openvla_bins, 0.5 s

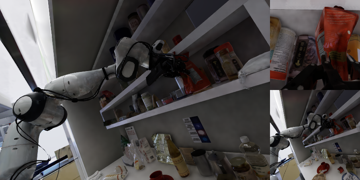R 241 -74 628, 91 35 21, -34 39 85, 28. Camera 543, -41 -90 13

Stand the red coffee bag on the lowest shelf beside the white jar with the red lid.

128 129 127 128 128 128 1
